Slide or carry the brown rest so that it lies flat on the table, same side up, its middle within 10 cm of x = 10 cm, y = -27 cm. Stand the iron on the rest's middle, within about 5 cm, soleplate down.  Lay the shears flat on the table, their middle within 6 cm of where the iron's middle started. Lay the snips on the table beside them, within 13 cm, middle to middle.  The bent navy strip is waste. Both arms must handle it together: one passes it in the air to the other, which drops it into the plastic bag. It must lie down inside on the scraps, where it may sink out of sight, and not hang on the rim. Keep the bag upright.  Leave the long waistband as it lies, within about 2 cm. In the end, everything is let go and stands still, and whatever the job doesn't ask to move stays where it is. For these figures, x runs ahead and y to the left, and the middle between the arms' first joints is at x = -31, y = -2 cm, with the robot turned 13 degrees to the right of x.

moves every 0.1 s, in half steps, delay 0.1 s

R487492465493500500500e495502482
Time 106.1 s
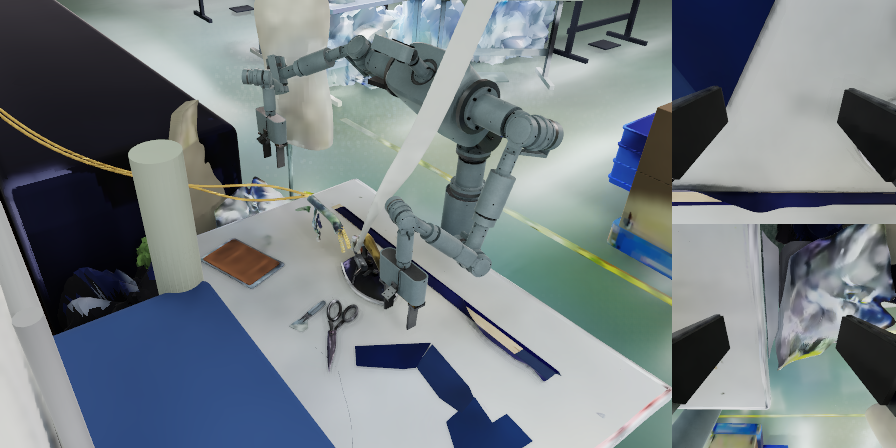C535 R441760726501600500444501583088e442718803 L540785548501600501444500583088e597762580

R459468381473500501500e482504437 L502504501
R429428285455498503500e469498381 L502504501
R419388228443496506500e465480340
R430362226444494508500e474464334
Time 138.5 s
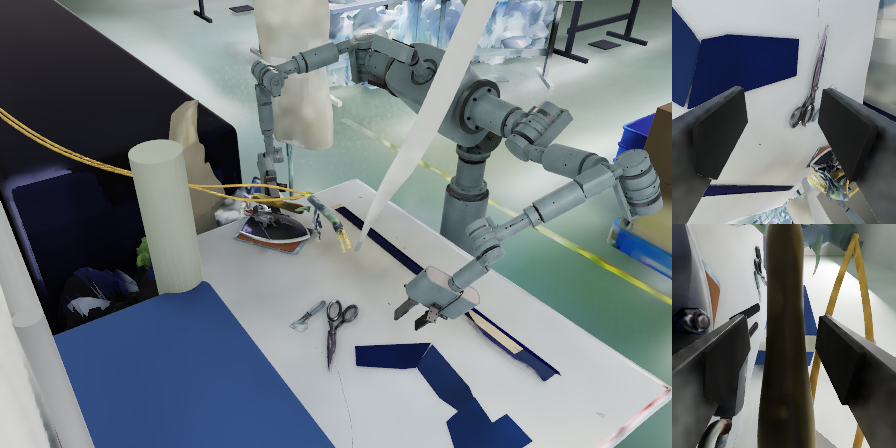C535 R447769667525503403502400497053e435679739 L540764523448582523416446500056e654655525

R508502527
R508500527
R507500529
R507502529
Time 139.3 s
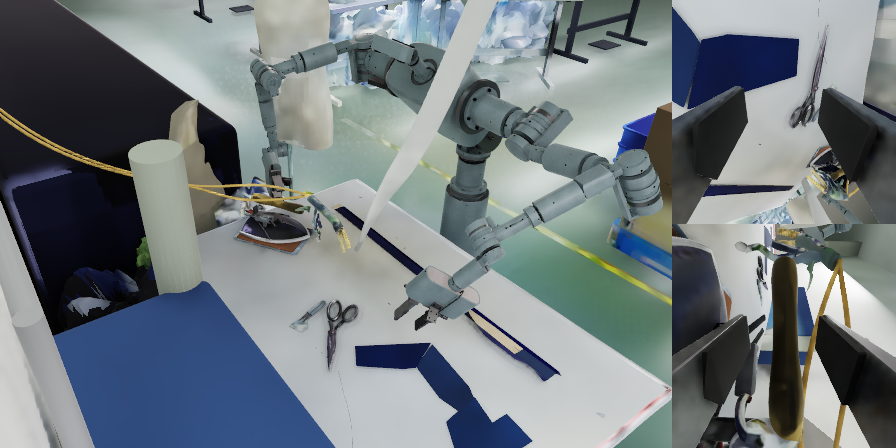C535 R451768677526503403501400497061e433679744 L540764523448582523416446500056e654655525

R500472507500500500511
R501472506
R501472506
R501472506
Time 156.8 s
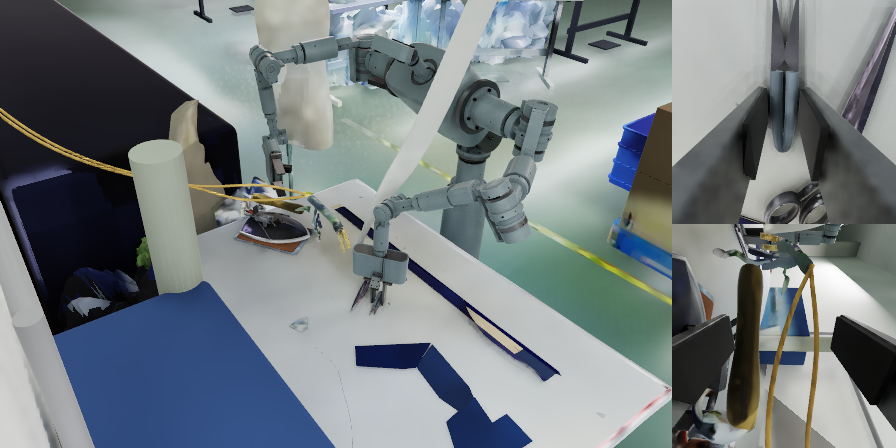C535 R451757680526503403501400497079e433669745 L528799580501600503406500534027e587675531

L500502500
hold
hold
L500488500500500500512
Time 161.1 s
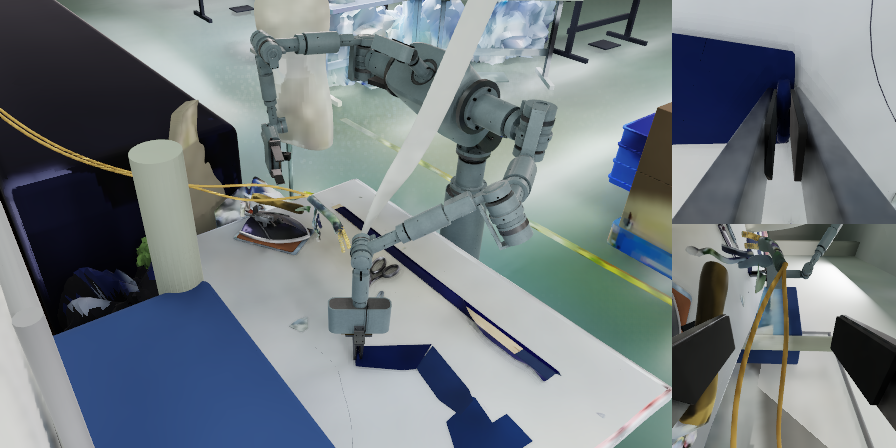C535 R451745680525503403502400497079e435656746 L511799526499600499400499499008e587677531

R500488500 L500488500
R500478500 L501476498
R500472500 L500472500
R500470500 L498470499
R500470500 L498470499
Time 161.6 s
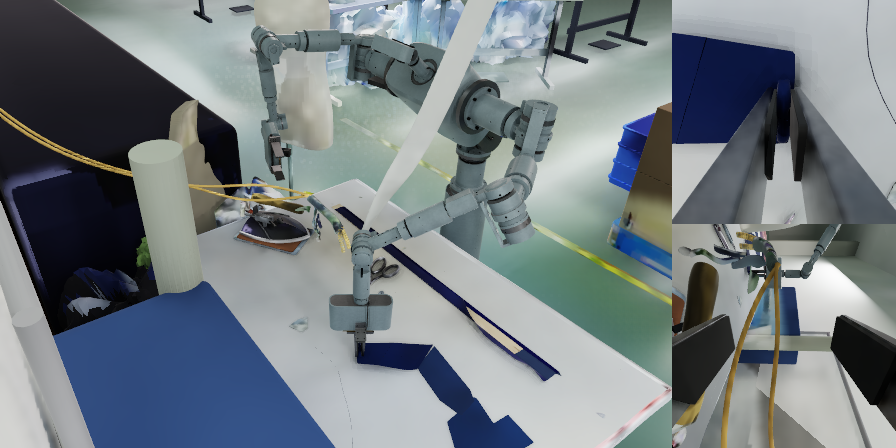C535 R451741680525503403501400497079e436652746 L512795526500600499400500500008e588675530

R500472500 L498470499
R500472500 L497470501
R500470500 L497470501
R498480499 L498480499
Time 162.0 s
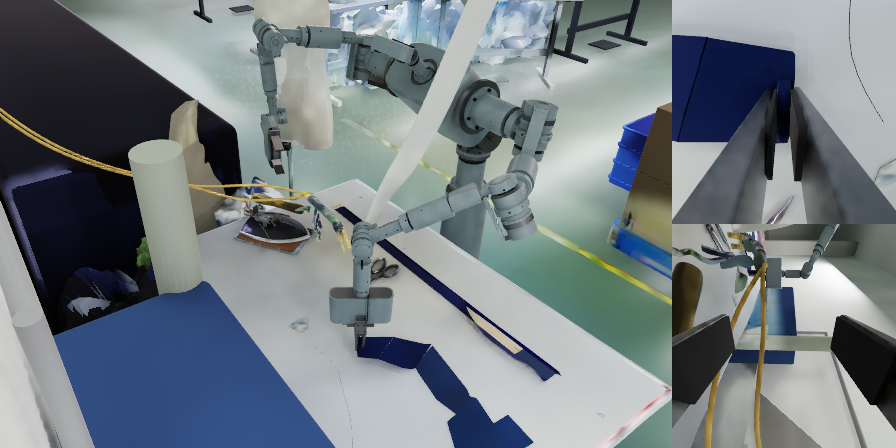C535 R451735680525503403501400497079e438646746 L512789526500600499400500500008e590672530

R500492500 L498492499
hold
hold
hold
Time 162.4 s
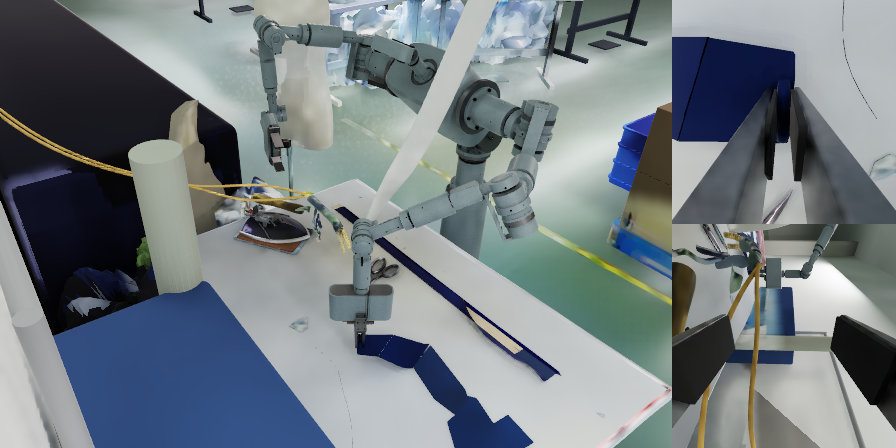C535 R451733680525503403501400497079e439644746 L512788526500600499400500500008e590670530

L464462522502502511492e503484499
L375358580508510539492e514444500
L300220653512520573492e531402504
L370298608506516549492e524430504
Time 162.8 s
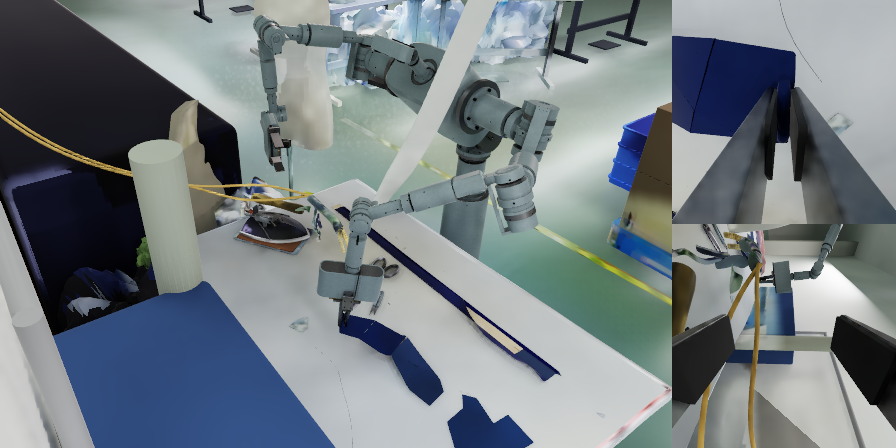C535 R451733680525503403501400497079e439644746 L494767538480598504402480504008e592664530

L398252639505522554492e532424509
L432320606505516539492e524446507
L444248653506524552492e537430510
L473210696509532559492e549422513
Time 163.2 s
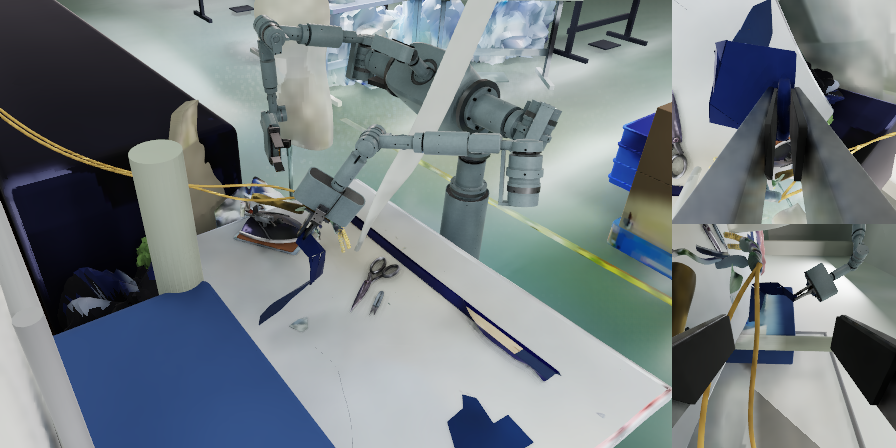C535 R451733680525503403501400497079e439644746 L473720566447584514417446515008e598648531

L491304629503522538492e531446511
L510410562499510519492e517474507
L507456533499506509492e509488504
L501480513
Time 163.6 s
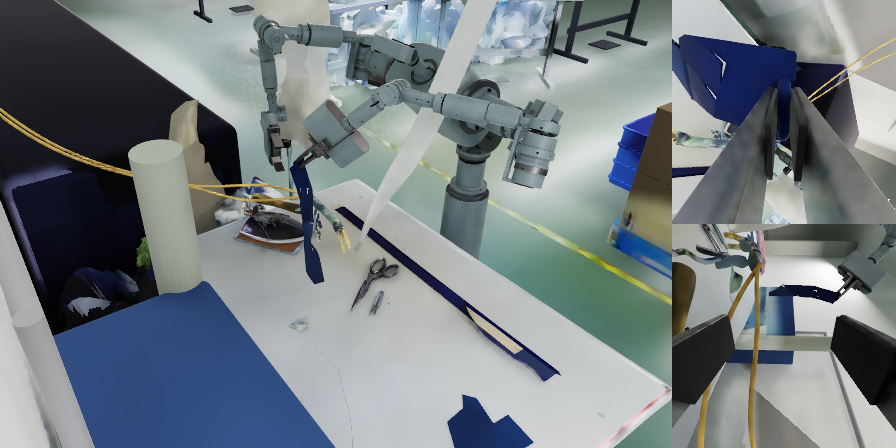C535 R451733680525503403501400497079e439644746 L471685590431568525436427523008e604639533

hold
hold
hold
hold
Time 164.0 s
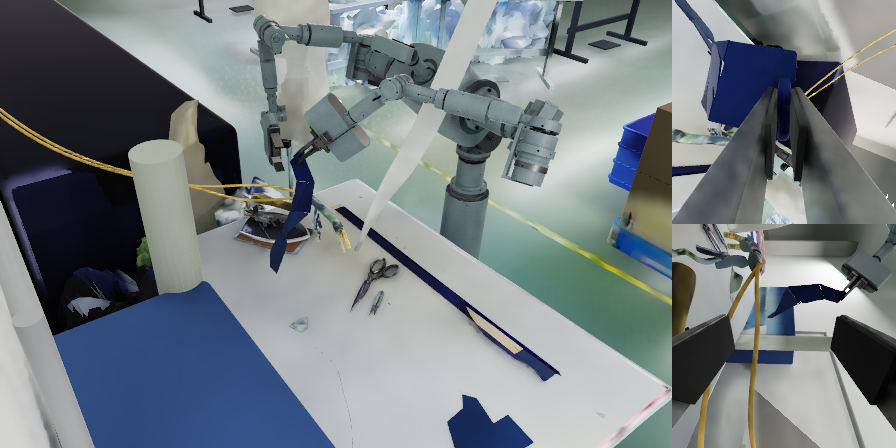C535 R451733680525503403501400497079e439644746 L471683591431568525437426524008e605638533

hold
R496500495e501498498
R488494482500504500500e505494496
R480486465499510497500e509486494
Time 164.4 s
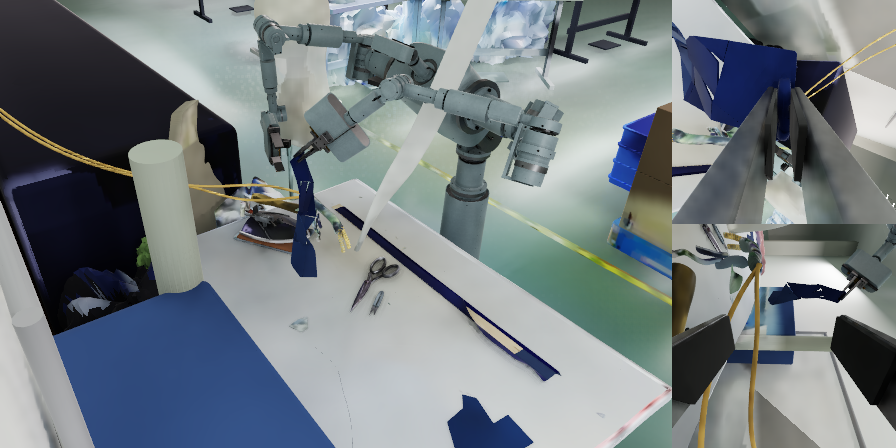C535 R451733680525504403501400497079e439644746 L471683591431568525437426524008e605638533

R472476448499512494500e512480489
R463466432498514492500e517474485
R459456420498518489500e521470483
R458448412496520485500e525466481
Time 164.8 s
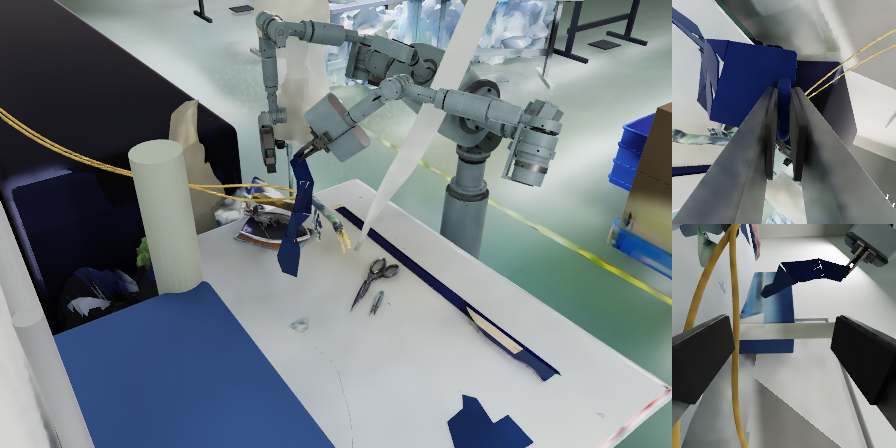C535 R443728668514503401496400497079e442639744 L471683591431568525437426524008e605638533

R458440405494522479500e529462478
R462434402495524475500e534458477
R467426401493522471500e540454476
R475424404492522466500e543454476
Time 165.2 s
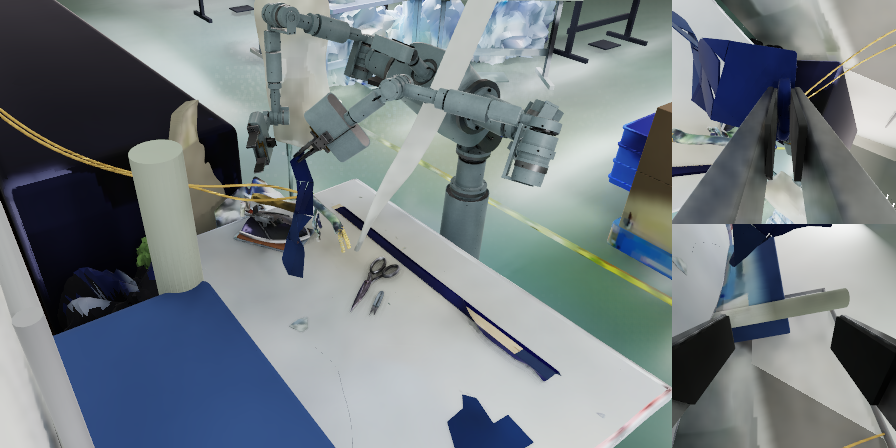C535 R434716648497499400479402502079e449631739 L471683591431568525437426524008e605638533

R485424406491522460500e547452476
R499426411491520456500e552452477
R513434415492518451500e556452477
R529440421491516448500e558454478
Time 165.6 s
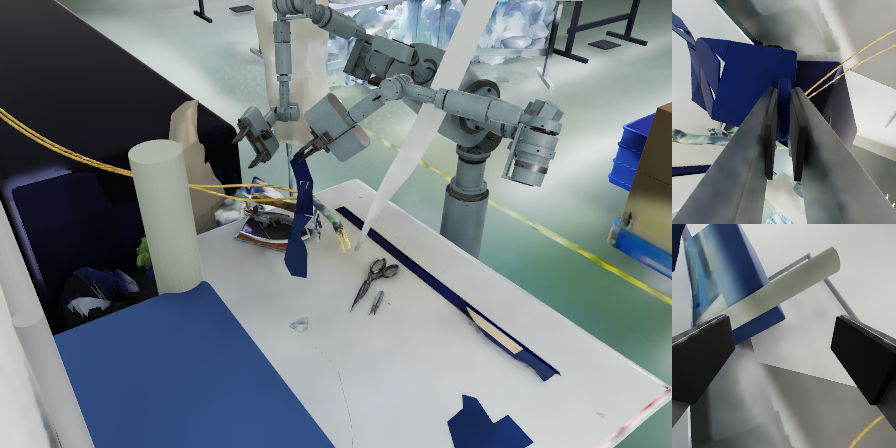C535 R431701629479497402450414513079e459621734 L471683591431568525437426524008e605638533

R544450426492514447500e559456479
R559460433494512448500e561458481
R570470441494508448500e563462482
R580482448495506446500e562466483
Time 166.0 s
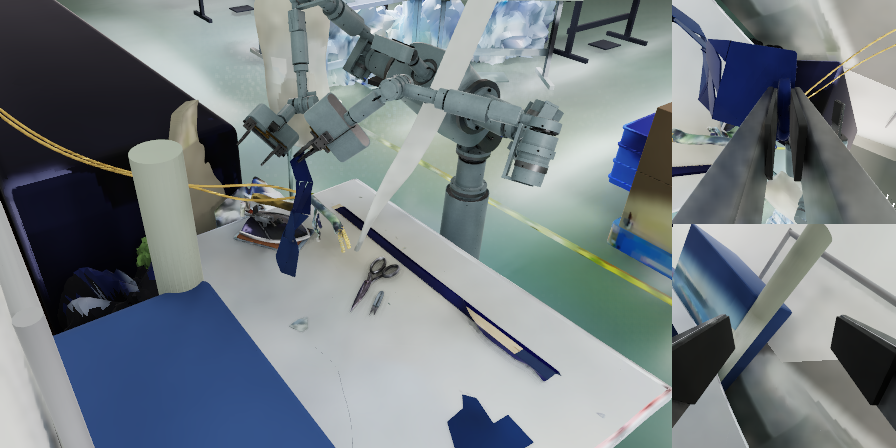C535 R440693615468504405422442524079e471612730 L471683591431568525437426524008e605638533

R586492454498506448500e558470486
R590496462499506451500e555472489
R589500470500504457500e550476490
R585506477501502462500e546480492
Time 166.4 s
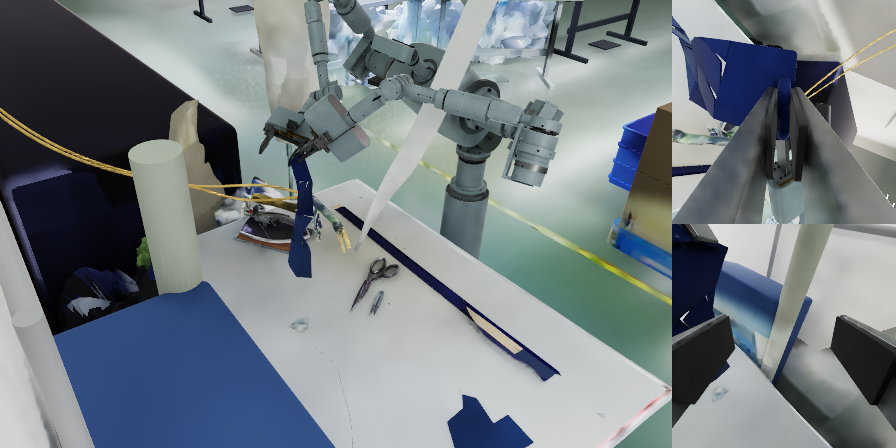C535 R457692606467515407408475529079e483606727 L471683591431568525437426524008e605638533

R577508482501502467500e539486492
R564508487502502472500e532488495
R549506492501500481500e524492497
R528502494499500490500e514496497
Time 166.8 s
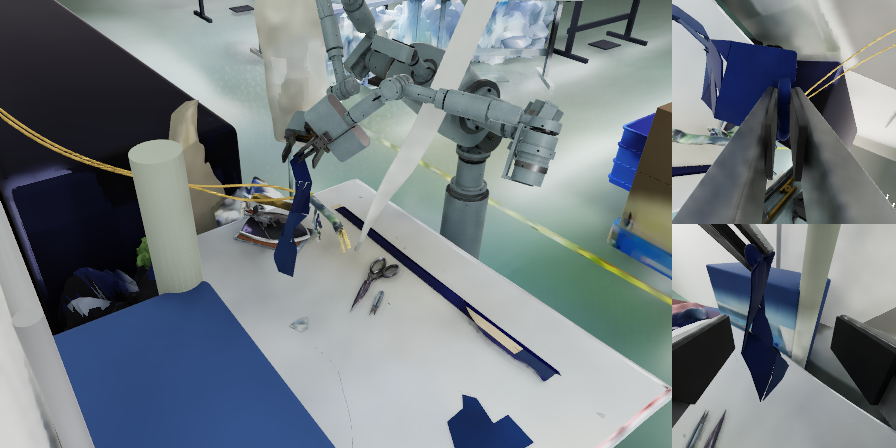C535 R472694603470523408405497530079e490603726 L471683591431568525437426524008e605638533

R510500499e504498501
hold
hold
hold
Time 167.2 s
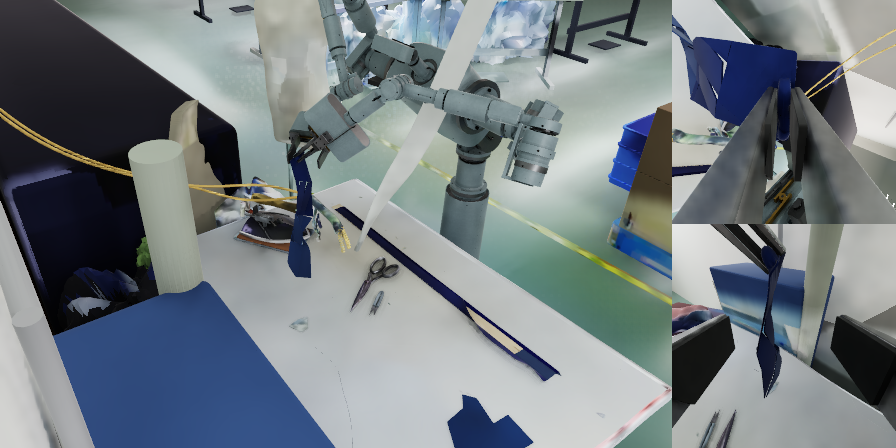C535 R474694602470524408405500531079e491603726 L471683591431568525437426524008e605638533

hold
hold
hold
hold
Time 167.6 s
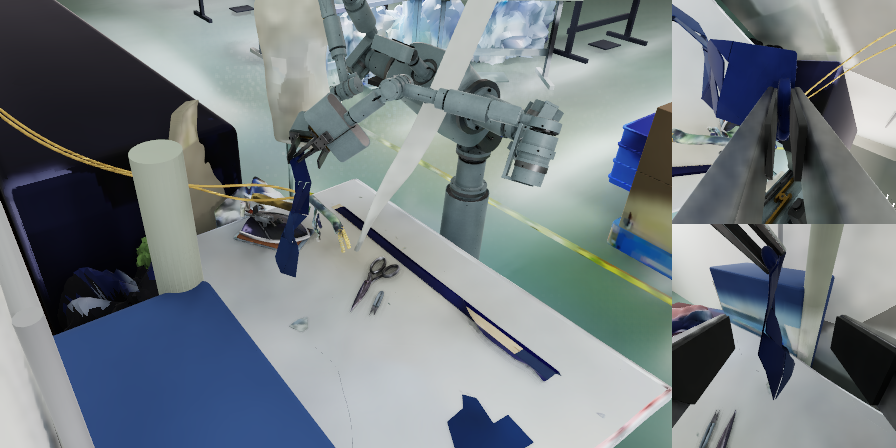C535 R475694602470524408405500531079e491603725 L471683591431568525437426524008e605638533

hold
R492506476e497512486
R478518432e492534458
R477522427e491538453
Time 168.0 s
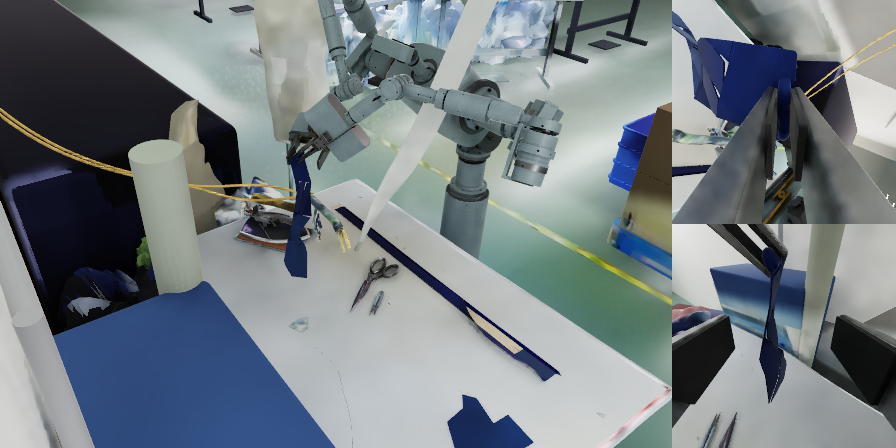C535 R474694598471524407405500530079e491604724 L471683591431568525437426524008e605638533

R488514463e494520477
R498504492
hold
hold
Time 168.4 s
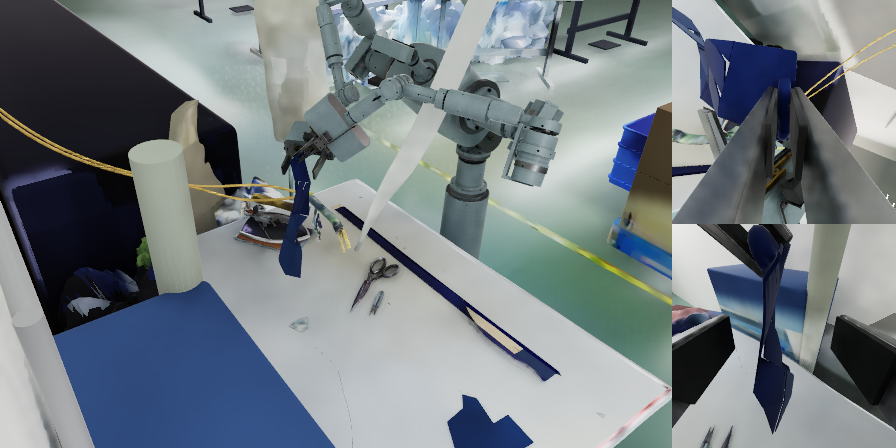C535 R472696591471523407405500530079e490609719 L471683591431568525437426524008e605638533

hold
hold
R500500500500500500460
R500500500500500500460
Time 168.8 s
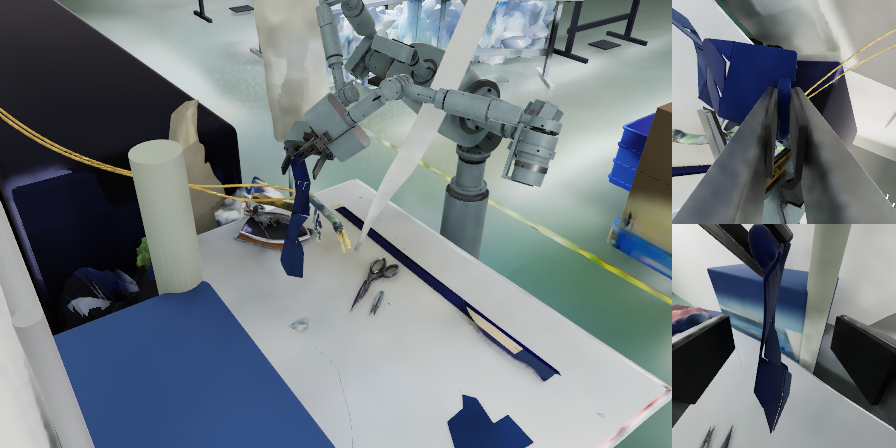C535 R472696591471523407405500530071e490609719 L471683591431568525437426524008e605638533

R500500500500500500460
R500500500500500500460
R500500500500500500468
R500500500500500500488
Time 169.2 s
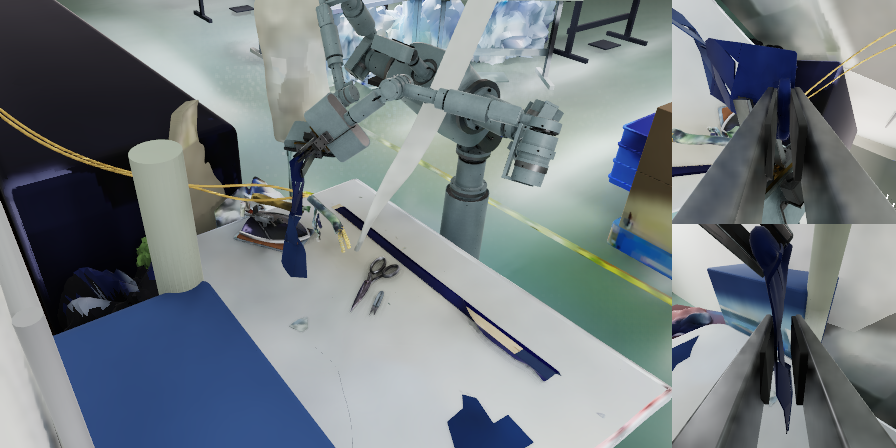C535 R472696591471524407405500530010e490609719 L471683591431568525437426524008e605638533

R500500500500500500492
R499500502500500500492
R500500500500500500492
hold
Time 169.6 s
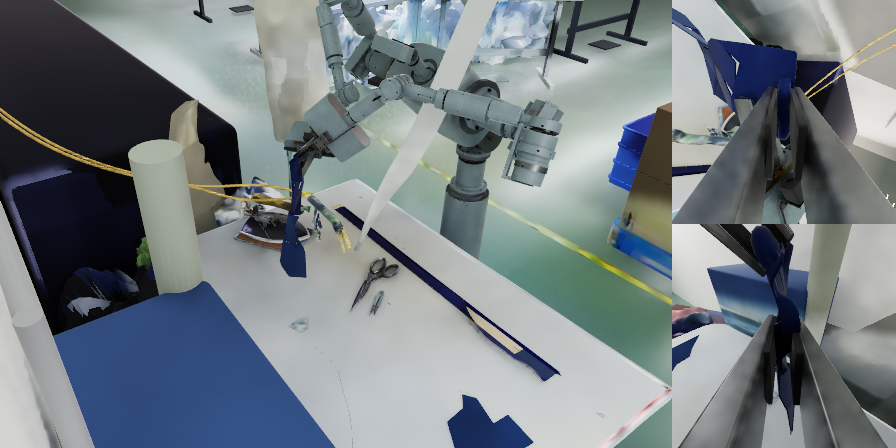C535 R472696591471524407405500530009e490609719 L471683591431568525437426524008e605638533

hold
hold
hold
hold
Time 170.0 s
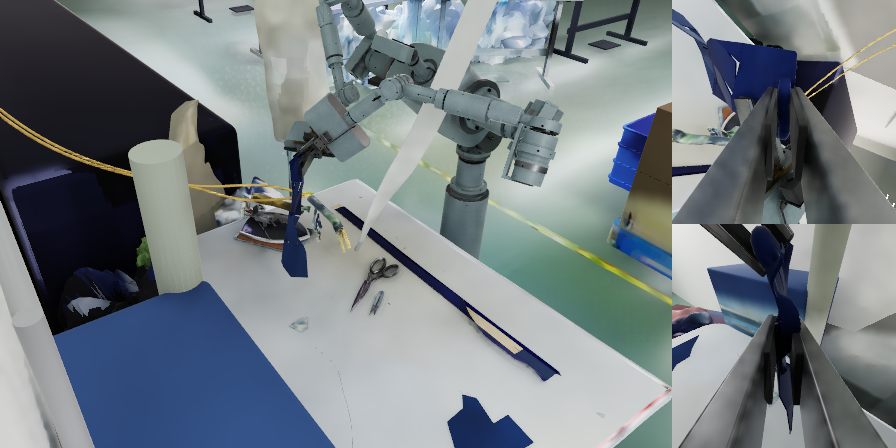C535 R472696591471524407405500530009e490609719 L471683591431568525437426524008e605638533

hold
L500500500500500500523
L500500500500500500523
L500500500500500500513
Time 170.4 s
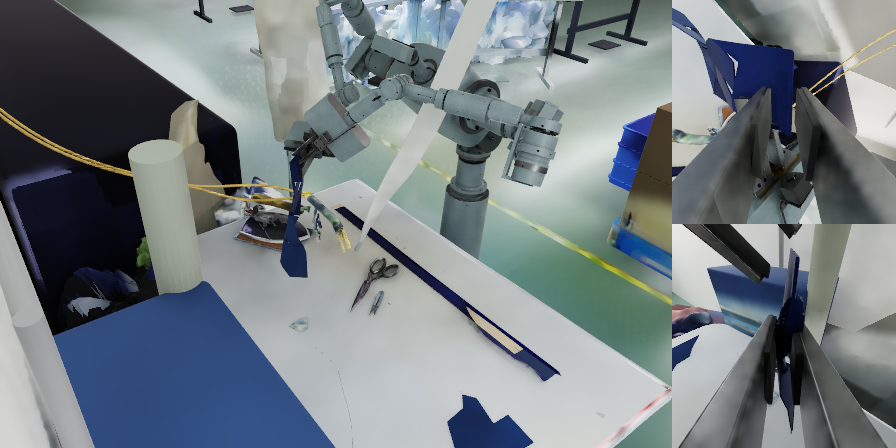C535 R472696591471524407405500530009e490609719 L471683591431568525437426524024e605638533

hold
hold
hold
L509492497500500500513
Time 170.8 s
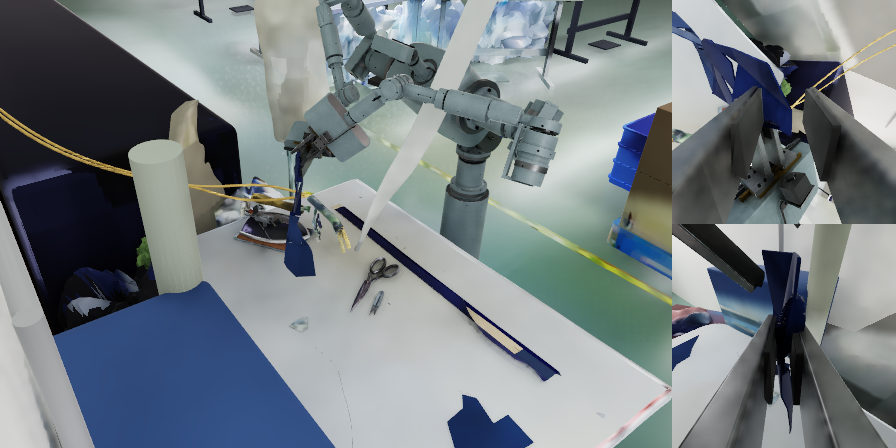C535 R472696591471524407405500530009e490609719 L471683591431568525437426524031e605638533

L518484495500500500513
L519480493
L519478493
L520478492
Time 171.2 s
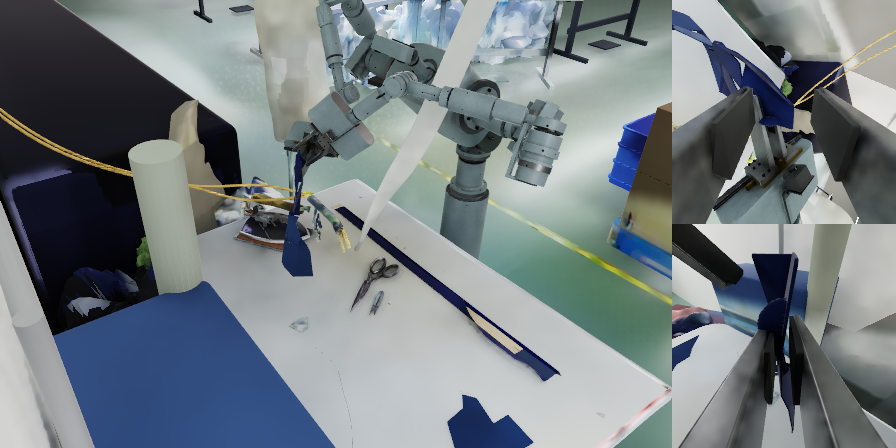C535 R472696591471524407405500530009e490609719 L474681589431568525436427524044e607638532

L517480492
L509488497
L503496499
hold
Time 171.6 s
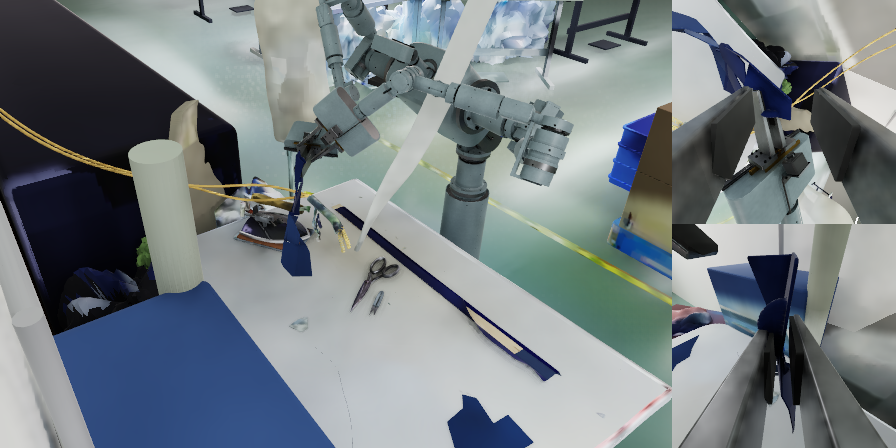C535 R472696591471524407405500530009e490609719 L477678588431568525436427524044e610638532

hold
R489492505500502500492e498496506
R465468517494510501492e492490519
R432436534486520503492e487480534
R404408558480528501492e482472553
